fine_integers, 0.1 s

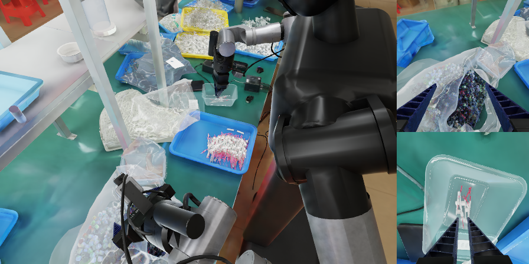R 329 -368 36, 0 0 -100, -56 83 0, 19. L 337 329 234, 77 -20 -61, -27 -96 -2, 103. Camera 99 483 819, 23 -59 -77, -93 -36 0
32930,-36826,3604,9225,-30024,-39,1927,33749,32896,23446,27059,-3856,13400,10339

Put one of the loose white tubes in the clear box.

32817,-36628,4752,9246,-30029,-66,1992,33749,32896,23446,27059,-3856,13400,10340
